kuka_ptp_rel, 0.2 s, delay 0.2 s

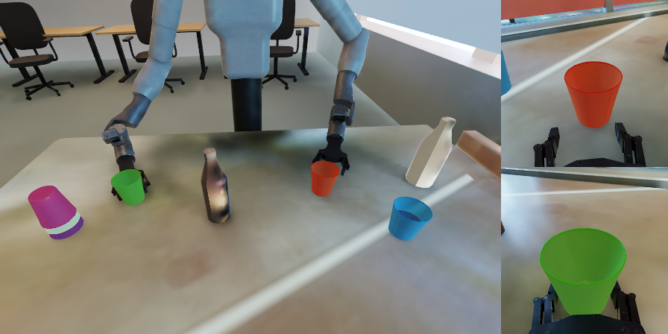R joints -1 22 9 -51 15 -23 43, 464 -355 25, 89 39 -24, 40 -92 0, 64. L joints 13 45 34 -83 -37 -27 2, 416 244 40, 90 -36 -24, -37 -93 0, 71. Camera 1013 -12 514, -80 1 -60, 4 100 -3

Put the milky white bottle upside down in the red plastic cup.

R: PTP_REL {A1 -1.05, A2 0.24, A3 0.38, A4 -1.08, A5 0.40, A6 0.17, A7 0.15}
R: GRIP(72.4)
L: PTP_REL {A1 4.10, A2 -2.39, A3 -3.80, A4 -2.13, A5 0.66, A6 -0.38, A7 12.35}
L: GRIP(72.4)
